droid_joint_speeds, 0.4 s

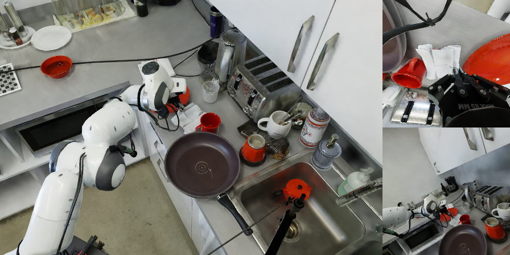R joints 7 53 -5 -64 -11 135 32, 852 21 60, 33 -18 -93, 36 93 -5, 8. Camera 34 -424 1111, 55 26 -79, 43 -90 0

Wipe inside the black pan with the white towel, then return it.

[0.00, -0.01, 0.00, 0.00, 0.00, 0.00, 0.00, 1.00]
